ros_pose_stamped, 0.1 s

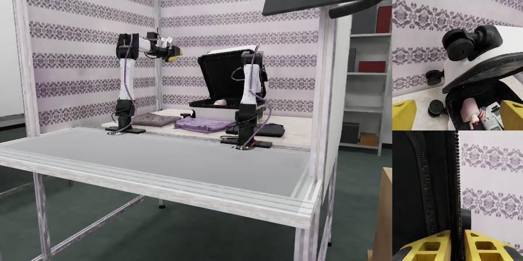R 569 -193 289, 86 10 49, 3 -99 15, 9. L 499 289 368, 80 -58 -17, -51 -80 32, 70. Camera -1213 -687 312, 88 44 -20, 45 -89 0
right_pose: {position: {x: 0.5689, y: -0.1928, z: 0.2894}, orientation: {x: 0.498, y: 0.072, z: 0.864, w: 0.021}}
right_gripper: {position: 0.0092}
left_pose: {position: {x: 0.4994, y: 0.2887, z: 0.3679}, orientation: {x: 0.757, y: -0.113, z: 0.572, w: 0.296}}
left_gripper: {position: 0.0702}

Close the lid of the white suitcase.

right_pose: {position: {x: 0.5710, y: -0.1901, z: 0.2810}, orientation: {x: 0.513, y: 0.075, z: 0.855, w: 0.018}}
right_gripper: {position: 0.0000}
left_pose: {position: {x: 0.5148, y: 0.2807, z: 0.3795}, orientation: {x: 0.755, y: -0.022, z: 0.547, w: 0.359}}
left_gripper: {position: 0.0691}
